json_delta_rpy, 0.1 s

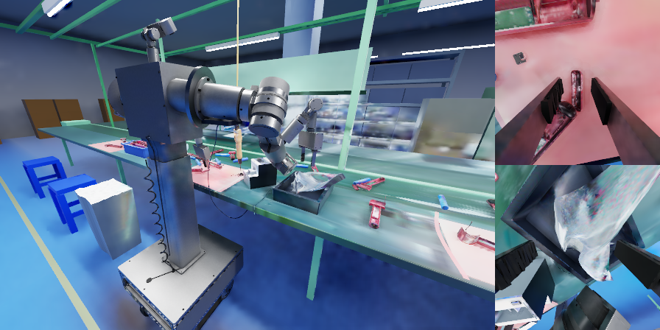R 419 -542 184, -7 -3 -100, -68 -73 7, 96. L 331 158 45, 21 -7 -97, -30 -95 0, 35. Camera -570 -795 518, 78 52 -34, 55 -84 0

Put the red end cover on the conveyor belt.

{"left": {"position": {"x": 0.2, "y": 0.3, "z": -3.1}, "grip": 0.34}}
